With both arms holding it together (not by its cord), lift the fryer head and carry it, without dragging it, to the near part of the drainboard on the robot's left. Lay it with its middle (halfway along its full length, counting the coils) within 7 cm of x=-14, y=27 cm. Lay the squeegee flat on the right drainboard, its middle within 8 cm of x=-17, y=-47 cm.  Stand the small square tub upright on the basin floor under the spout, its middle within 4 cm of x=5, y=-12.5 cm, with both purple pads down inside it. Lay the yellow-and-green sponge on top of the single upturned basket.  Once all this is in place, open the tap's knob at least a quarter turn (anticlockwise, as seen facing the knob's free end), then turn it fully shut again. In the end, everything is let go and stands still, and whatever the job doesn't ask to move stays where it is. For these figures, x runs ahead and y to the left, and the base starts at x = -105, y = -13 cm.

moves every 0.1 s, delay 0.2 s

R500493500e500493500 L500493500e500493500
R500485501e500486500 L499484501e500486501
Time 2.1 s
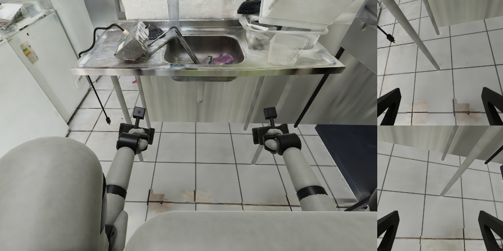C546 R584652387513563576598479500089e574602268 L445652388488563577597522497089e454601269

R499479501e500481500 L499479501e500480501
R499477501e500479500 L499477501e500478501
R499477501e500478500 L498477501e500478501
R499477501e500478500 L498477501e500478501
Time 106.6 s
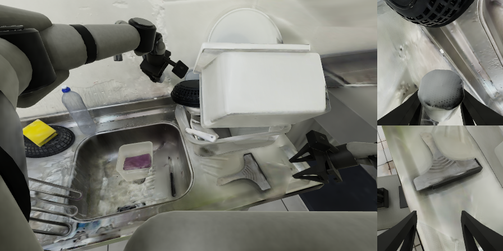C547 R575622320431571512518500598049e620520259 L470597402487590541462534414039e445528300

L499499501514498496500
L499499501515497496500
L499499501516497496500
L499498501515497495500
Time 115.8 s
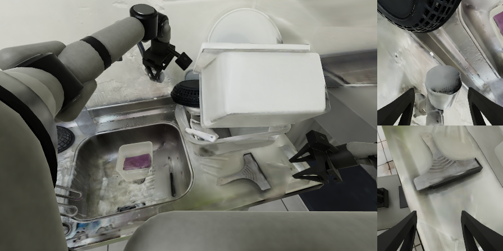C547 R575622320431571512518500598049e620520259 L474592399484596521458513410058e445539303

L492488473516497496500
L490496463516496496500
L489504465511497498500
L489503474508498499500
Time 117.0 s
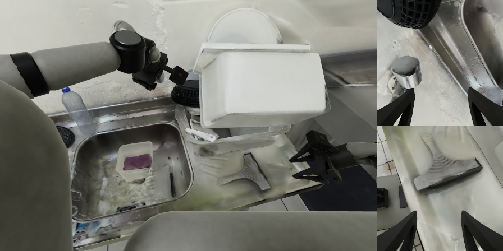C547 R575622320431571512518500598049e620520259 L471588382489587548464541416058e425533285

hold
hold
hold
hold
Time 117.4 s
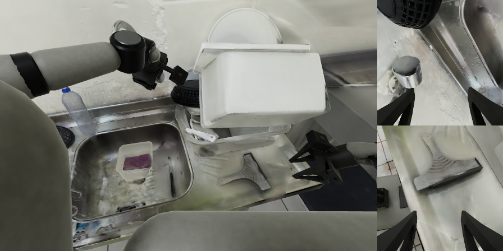C547 R575622320431571512518500598049e620520259 L471588382489587548464541416058e425533285

hold
hold
hold
hold
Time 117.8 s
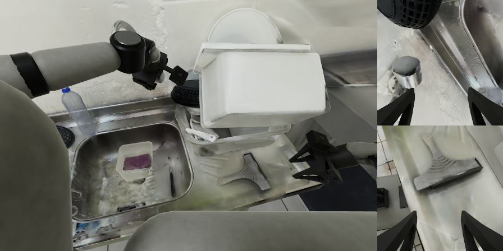C547 R575622320431571512518500598049e620520259 L471588382489587548465541416058e425533285

done
